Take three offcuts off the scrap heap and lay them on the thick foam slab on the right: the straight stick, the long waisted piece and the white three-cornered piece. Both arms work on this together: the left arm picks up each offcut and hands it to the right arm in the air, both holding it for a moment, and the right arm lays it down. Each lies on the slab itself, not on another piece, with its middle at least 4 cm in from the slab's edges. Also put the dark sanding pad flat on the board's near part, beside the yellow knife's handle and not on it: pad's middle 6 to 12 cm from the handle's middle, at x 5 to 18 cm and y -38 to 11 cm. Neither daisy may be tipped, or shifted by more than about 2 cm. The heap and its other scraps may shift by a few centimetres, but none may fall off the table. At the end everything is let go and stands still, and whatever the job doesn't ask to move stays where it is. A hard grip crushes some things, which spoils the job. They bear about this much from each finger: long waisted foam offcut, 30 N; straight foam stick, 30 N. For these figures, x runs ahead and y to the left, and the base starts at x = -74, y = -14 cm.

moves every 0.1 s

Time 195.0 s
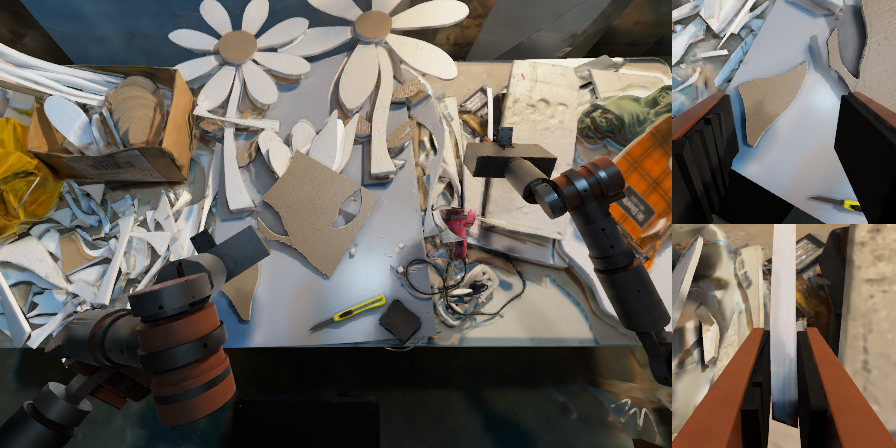C573 R590666352509566575600493493009e629631236 L453635275483595526583500556042e413620244 E500524

R605492515501513500500e531491483
R585494508501511500500e524493486
R531497502500504500500e509497494
R506499500
hold
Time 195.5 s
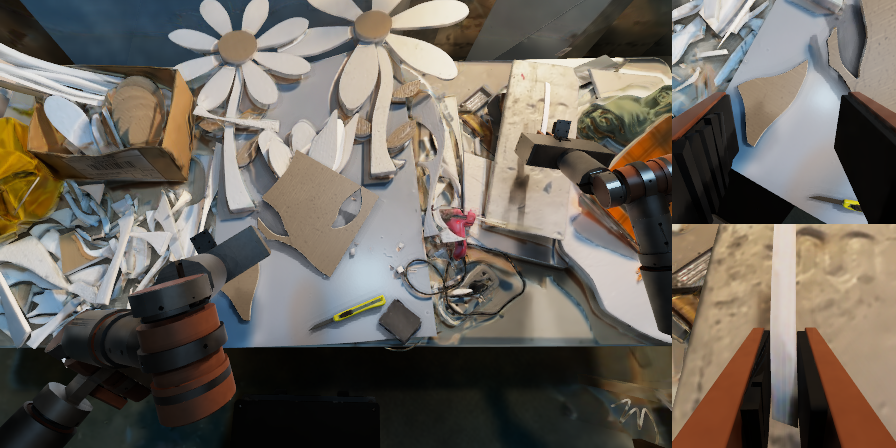C573 R617665354518566573598493482009e636629232 L454635275483595526583500556042e413620244 E500524

hold
hold
R500506501
R499512501501499500500
R499509500
R500510500
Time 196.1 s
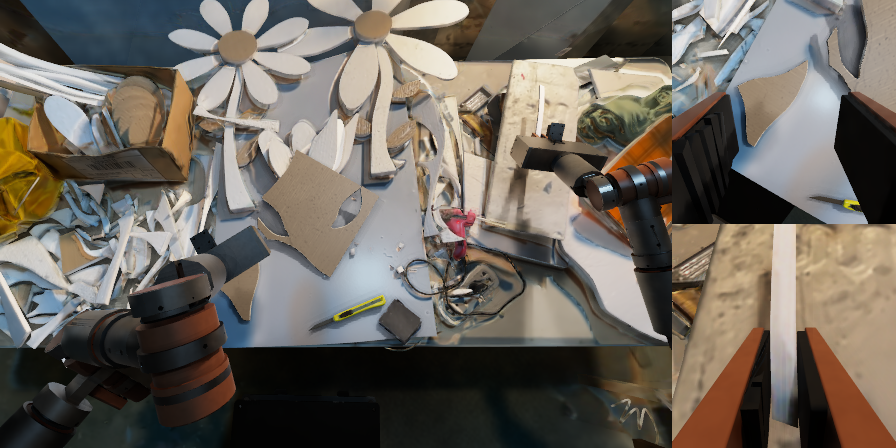C573 R615668355517565574598493483009e636630231 L454635275483595526583500556042e413620244 E500524

R500512501
R500509500
R500506499
R500505500
R501505500
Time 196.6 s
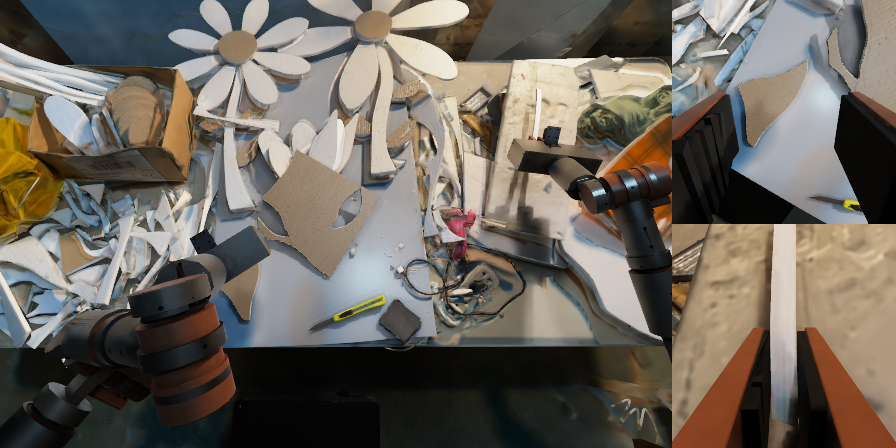C573 R616671355517565574598493483009e636632231 L454635275483595526583500556042e413620244 E500524

R500503500
R500501500500500500514
R500500500500500500514
R500490500500500500522
R500480500500500500517
